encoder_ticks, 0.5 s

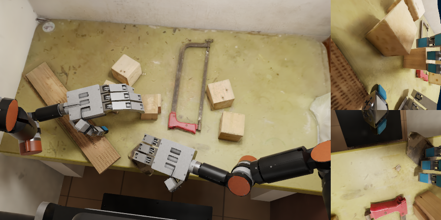R joints -40 82 141 82 -77 -39 -55, 273 -30 28, 10 -17 -98, -75 -66 4, 109, tips -100 -45 146, -150 -182 138, -114 -189 139, -81 -200 138. L joints -5 90 100 -90 -109 -108 -3, 421 178 55, 13 -24 -96, 73 -63 25, 116, tips -102 47 144, -149 192 135, -118 207 134, -70 191 140. Camera 62 -55 1167, 35 4 -93, 12 -99 0
1594,2985,3656,2982,1169,1610,1417,109,-100,-45,146,-150,-182,138,-114,-189,139,-81,-200,138,1996,3074,3188,1025,804,824,2015,116,-102,47,144,-149,192,135,-118,207,134,-70,191,140

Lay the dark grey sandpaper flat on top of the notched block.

1530,3049,3570,3064,1393,1354,1221,108,-100,-45,146,-150,-182,138,-114,-189,139,-82,-200,138,1996,3074,3188,1025,804,824,2015,114,-102,48,144,-149,193,134,-118,208,134,-70,191,140
